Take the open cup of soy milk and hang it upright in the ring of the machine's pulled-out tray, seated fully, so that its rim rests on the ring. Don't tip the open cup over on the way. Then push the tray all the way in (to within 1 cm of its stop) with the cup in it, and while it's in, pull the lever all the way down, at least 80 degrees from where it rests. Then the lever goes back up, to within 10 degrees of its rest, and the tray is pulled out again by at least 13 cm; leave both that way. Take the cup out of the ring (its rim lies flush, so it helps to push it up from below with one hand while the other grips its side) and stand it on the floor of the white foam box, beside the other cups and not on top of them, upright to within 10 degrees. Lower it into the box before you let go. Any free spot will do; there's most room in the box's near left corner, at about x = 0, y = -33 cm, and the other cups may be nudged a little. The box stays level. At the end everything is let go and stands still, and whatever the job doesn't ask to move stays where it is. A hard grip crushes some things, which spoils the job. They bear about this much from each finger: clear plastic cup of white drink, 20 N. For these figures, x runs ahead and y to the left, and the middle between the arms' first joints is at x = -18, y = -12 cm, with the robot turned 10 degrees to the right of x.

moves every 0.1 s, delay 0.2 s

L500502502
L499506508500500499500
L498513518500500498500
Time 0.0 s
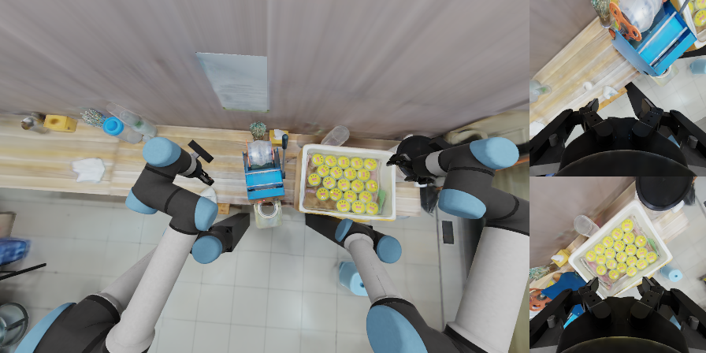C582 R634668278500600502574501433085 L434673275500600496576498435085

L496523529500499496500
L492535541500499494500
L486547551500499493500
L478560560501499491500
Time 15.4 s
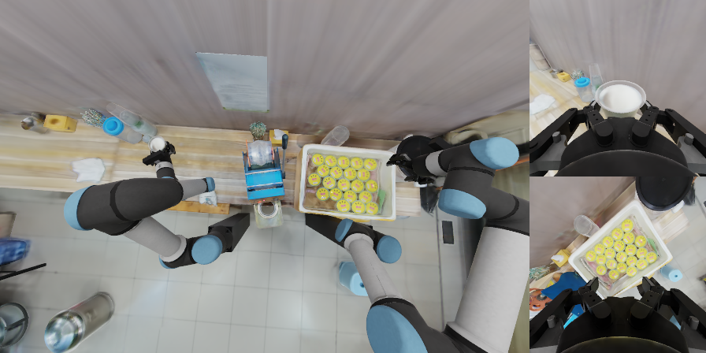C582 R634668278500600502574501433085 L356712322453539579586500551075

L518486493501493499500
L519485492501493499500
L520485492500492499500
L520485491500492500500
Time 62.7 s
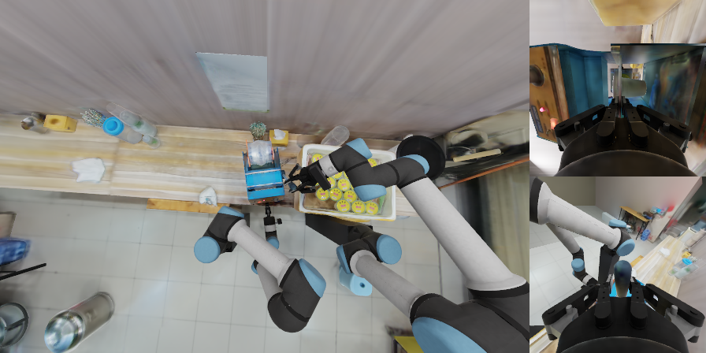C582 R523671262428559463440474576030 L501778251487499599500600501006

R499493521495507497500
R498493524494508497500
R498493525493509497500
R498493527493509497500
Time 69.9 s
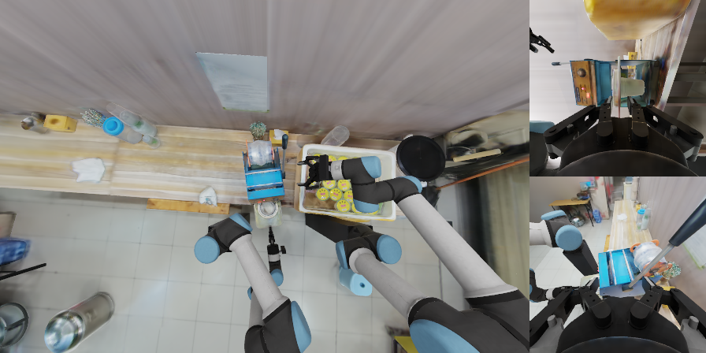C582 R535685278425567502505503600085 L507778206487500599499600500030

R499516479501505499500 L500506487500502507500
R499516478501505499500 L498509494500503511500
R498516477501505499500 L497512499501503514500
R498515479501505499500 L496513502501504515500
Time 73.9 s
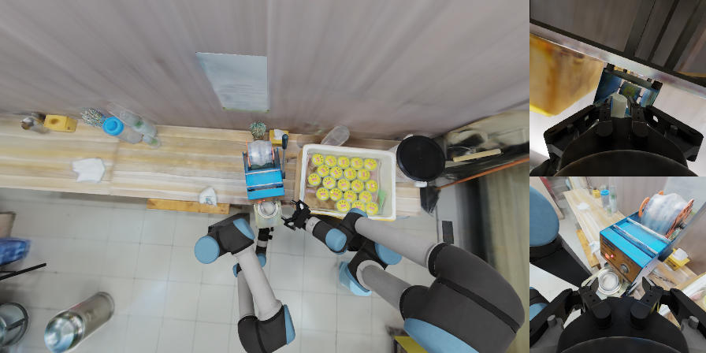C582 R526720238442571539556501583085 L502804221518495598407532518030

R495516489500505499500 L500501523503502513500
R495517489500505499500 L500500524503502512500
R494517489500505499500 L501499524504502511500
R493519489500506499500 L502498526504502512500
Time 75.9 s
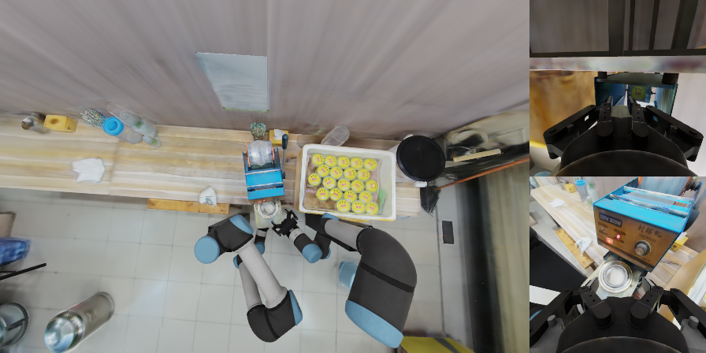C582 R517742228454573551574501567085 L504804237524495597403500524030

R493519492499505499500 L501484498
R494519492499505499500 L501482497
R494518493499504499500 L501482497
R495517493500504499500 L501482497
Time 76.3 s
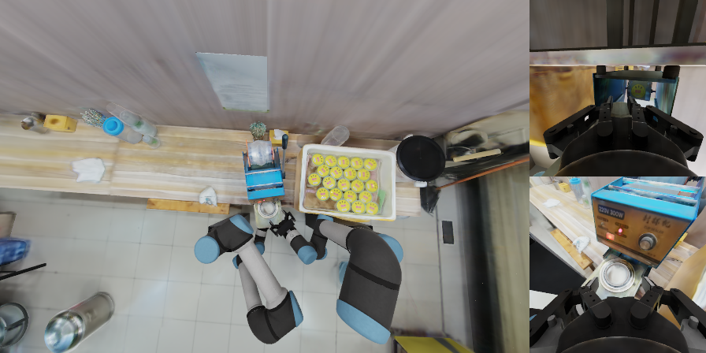C582 R515747226457573552578501563085 L504801237524495597403500524030

R495515494500504499500 L501483497
R496513494500503499500 L501486497
R497512495500503499500 L501487497
R498511495 L501488497
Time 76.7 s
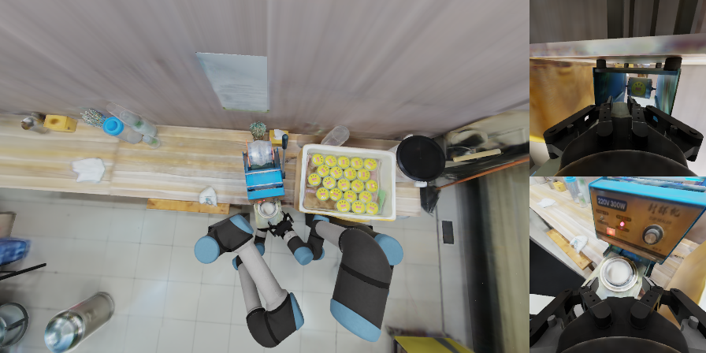C582 R513750225458574554580501561085 L504797237524495597403500524030

R498510495500502499500 L500488497
R498510495 L500489497
R498509496500502499500 L500490497
R499509496 L501490497
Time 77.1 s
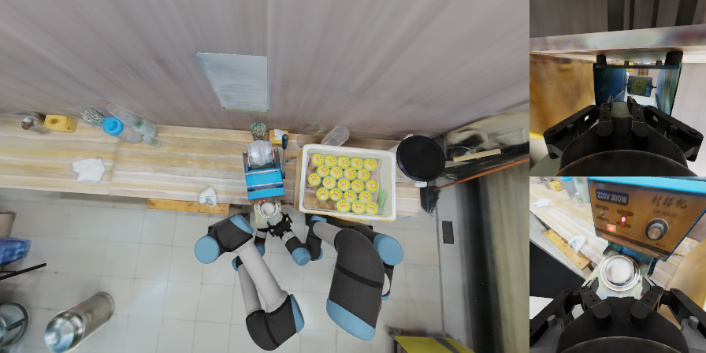C582 R512753224460574555581501558085 L504794236524495597403500524030

R499508496 L501491497
R499507496500502499500 L501492498
R499507496 L501493498
R500506497 L501493498
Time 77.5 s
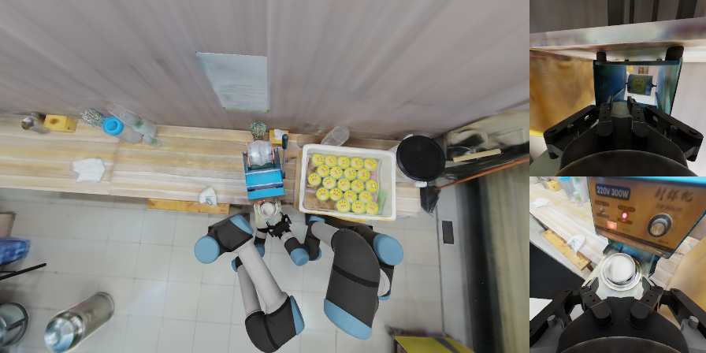C582 R511755224461574555582501557085 L504792236524495597403500524030

R500506497 L501494498
R500505497 L500494498
R500505497500501499500 L500494498
R500505497 L500494498
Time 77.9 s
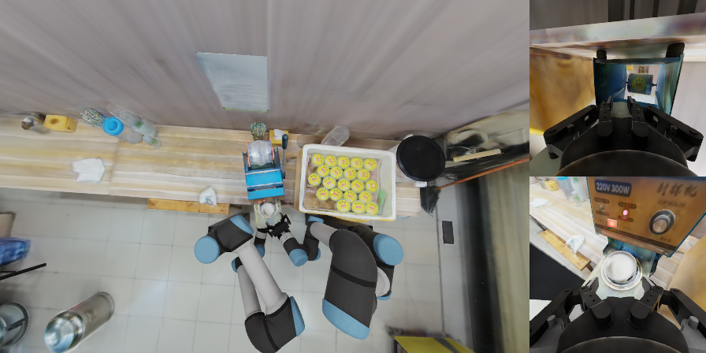C582 R510756223462574556583501556085 L504791236524495597403500524030

R500505497 L501494498
R500505497 L501494498
R500505497 L501494498
R500505497500501499500 L501495498
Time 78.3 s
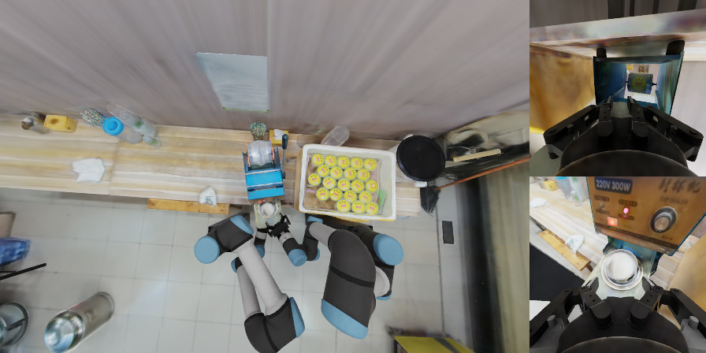C582 R510757223462574556584501555085 L504790236524495597403500524030

R500505497 L500495498
R501505497 L500495498
R501504497 L500496498
R502503497 L501497498
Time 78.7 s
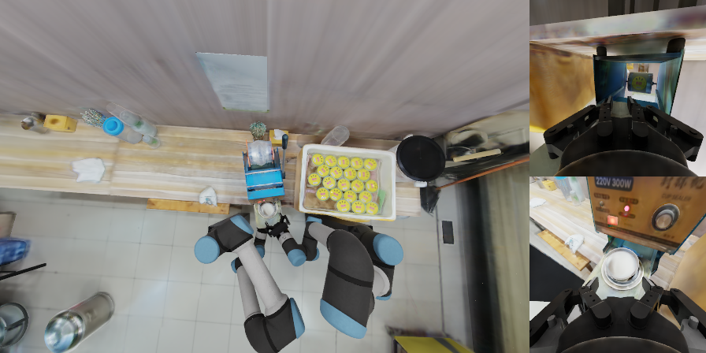C582 R510757223463574556584501554085 L504789236524495597403500524030

R502502498 L501498499
R502502498 L501498499
R502502498
R502502498
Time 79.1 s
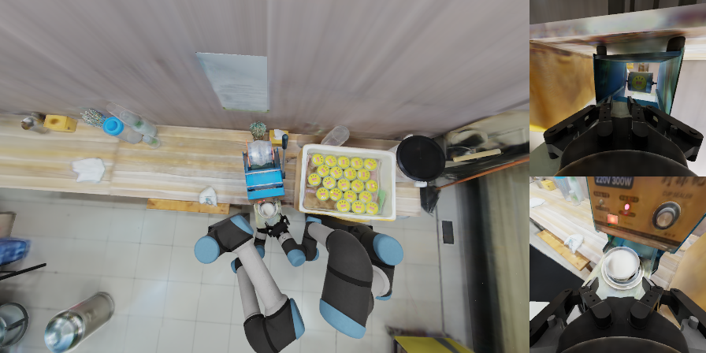C582 R510758223463574556584501554085 L504788235524495597403500524030

R502501498
hold
hold
hold
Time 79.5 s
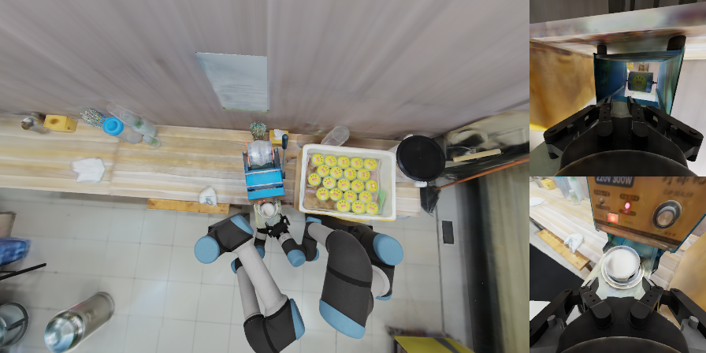C582 R510758222463574556584500554085 L504788235524495597403500524030

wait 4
R497503505
R495508509
R493512512
R492515515
R491516516
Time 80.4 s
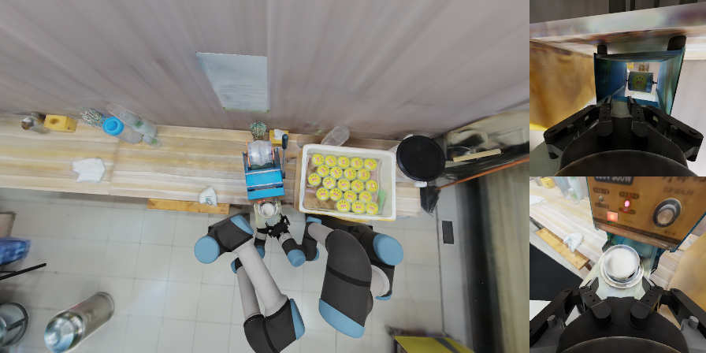C582 R510759223464574556584500554085 L504788235524495597403500524030

R492513514
R492514514
R491515514
R491516514
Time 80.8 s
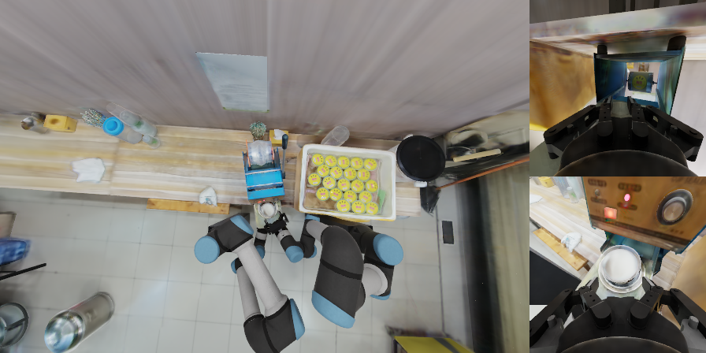C582 R508763226464574556584500554085 L504788235524495597403500524030

R490518515
R490518515
R491515513
R492513511
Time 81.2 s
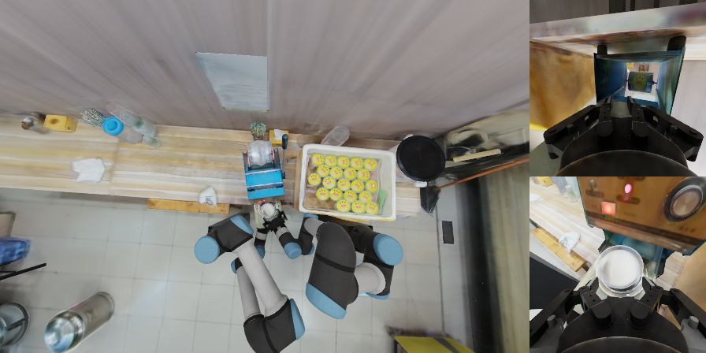C582 R507766229464574556584500554085 L504788235524495597403500524030

R493511509
R494509507
R495507506
R496505505
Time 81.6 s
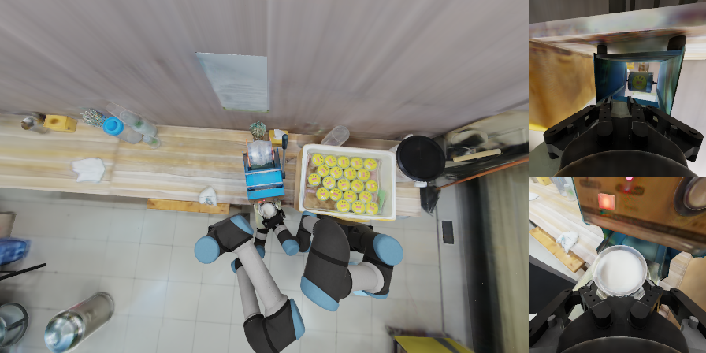C582 R505769231464574556584500554085 L504788235524495597403500524030

R497503503
R498502503500500500487
R498501502500500500487
R499501502500500500487
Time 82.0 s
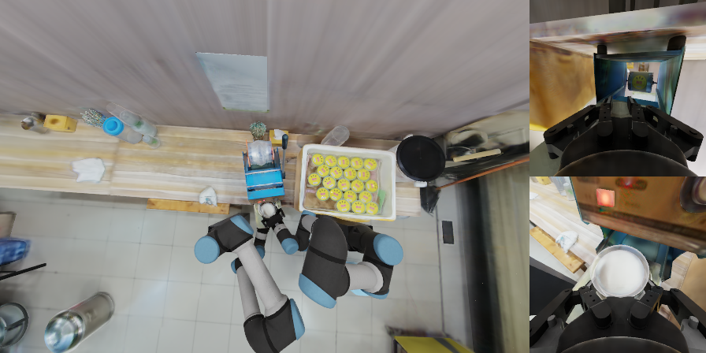C582 R504771232464574556584500554085 L504788235524495597403500524030

R499500501
hold
hold
hold
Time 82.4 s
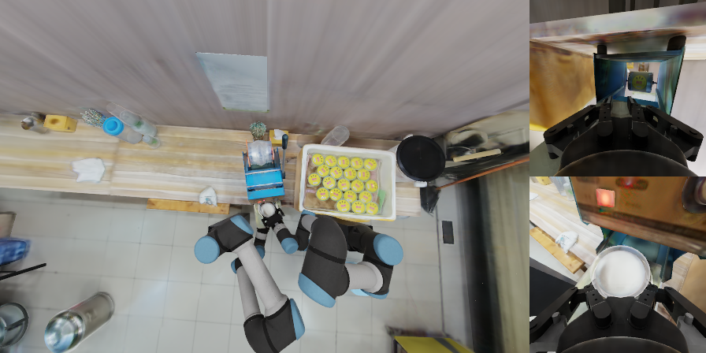C582 R504771233464574556584500554072 L504788235524495597403500524030

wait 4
R500494500
R500488500
R500486500
R500485498502500502500
R500485497503500503500
R500482496503500503500
R500478496503500502500
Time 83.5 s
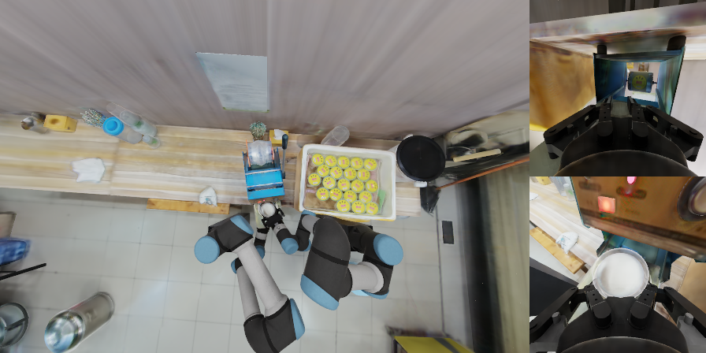C582 R504769233464574556584500554072 L504788235524495597403500524030

R500475496
R500473497
R500478498
R500477497
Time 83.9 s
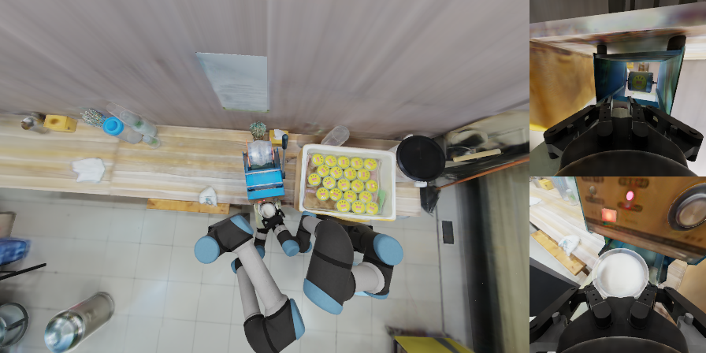C582 R504765232463573558584500554072 L504788235524495597403500524030

R500477497499500500500
R500475497
R500473496498500500500
R500472496498500499500
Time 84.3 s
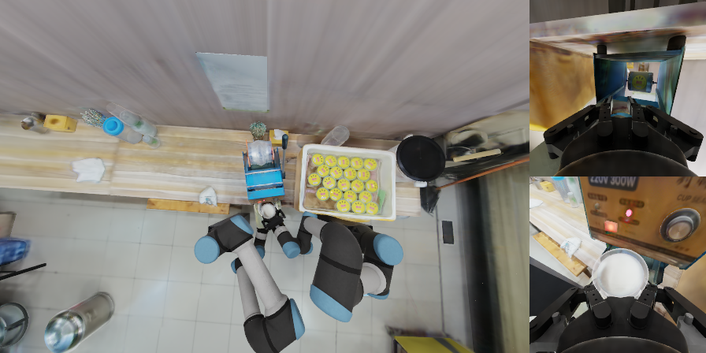C582 R504760232463573558584499554072 L504788235524495597403500524030

R500474496
R500480497
R500486498
R500491498
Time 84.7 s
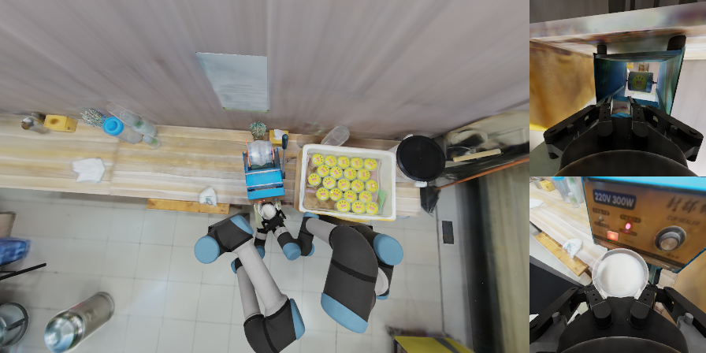C582 R504755231464574557584499554072 L504788235524495597403500524030

R500494498
R500496499
R500498499
hold
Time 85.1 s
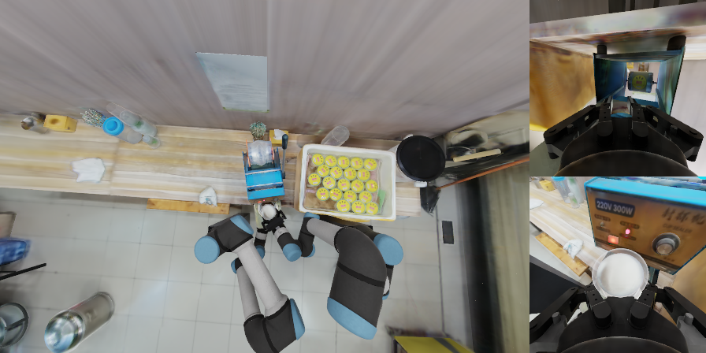C582 R505752231464574557584499554072 L504788235524495597403500524030

hold
hold
hold
hold
hold
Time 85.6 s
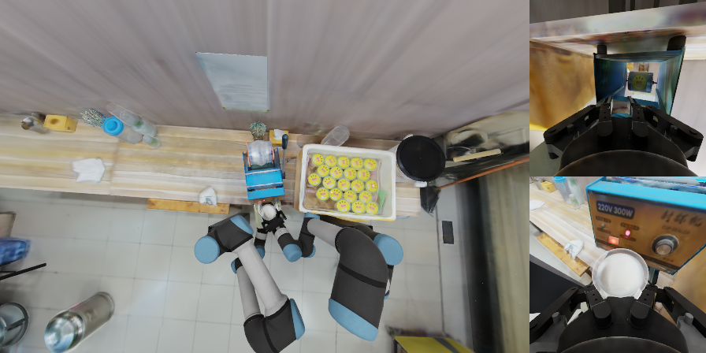C582 R504751230464574557584500554072 L504788235524495597403500524030

R500502500
R505499501499494500500 L498501494
R510496501499487499500 L497502489
R512494502499485499500 L496502487
R515491503499481499500 L495502483
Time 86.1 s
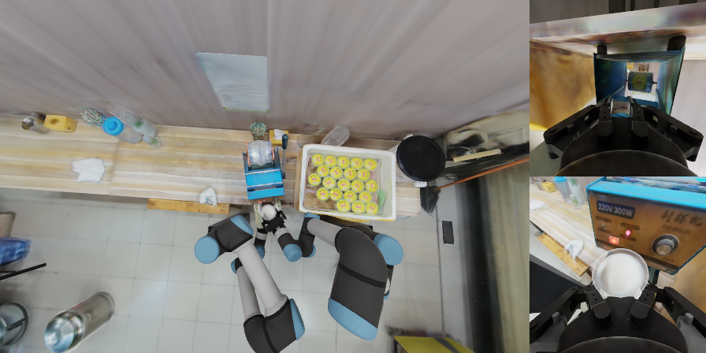C582 R505751230463574556583500555072 L504788235524495597403500524030

R516488503499478500500 L495503481
R515488503500480500500 L495502483
R516487503500478500500 L495503482
R517486503500477500500 L494503481
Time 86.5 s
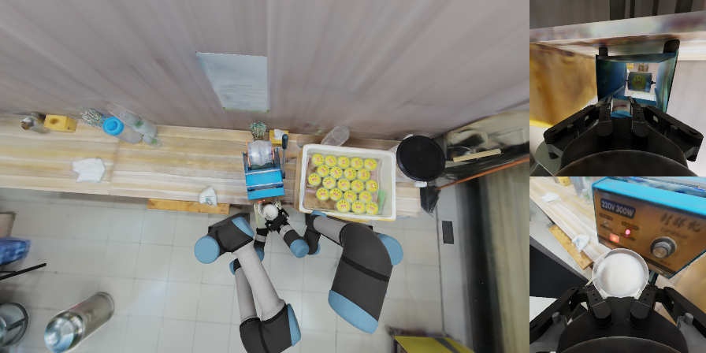C582 R508750231456575549574500567072 L503789231524495597403500525030

R516487503500479500500 L495502482
R517487503500478500500 L495502481501500500540
R517486503500478500500 L495502480501500500540
R516487503500480500500 L495502481501500500540
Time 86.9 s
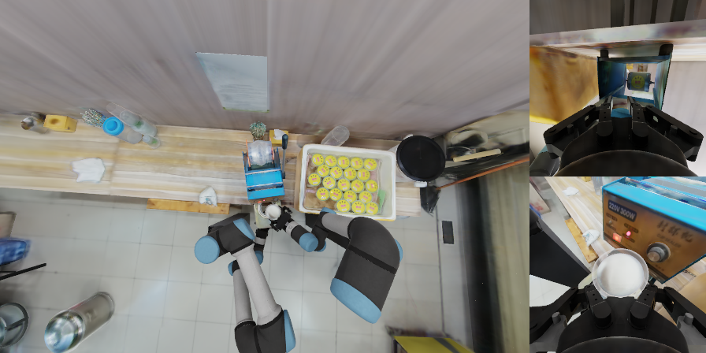C582 R512748231448576540561500580072 L502789227524495597403500525030

R517487504500479500500 L495502480500500500540
R518487504500478500500 L494503479500500500540
R518488504500479500500 L495503480500500500531
R519488505500479500500 L495503479500500500518
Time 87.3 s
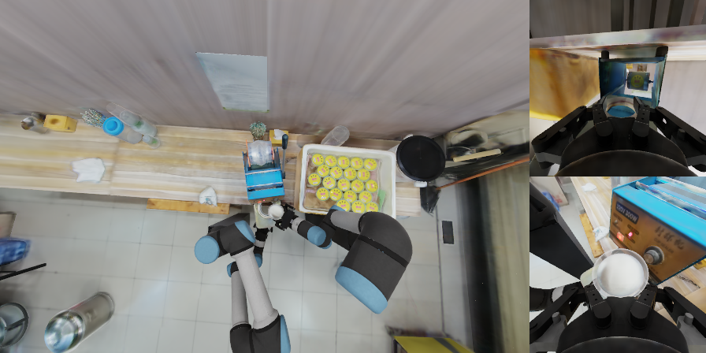C582 R516746232442576530546500589072 L501790222525494597403500525060

R520488505500478500500 L495503478500500500515
R520489505500479500500 L495502478500500500509
R520489506500479500500 L494502477
R521489506500479500500 L494502476
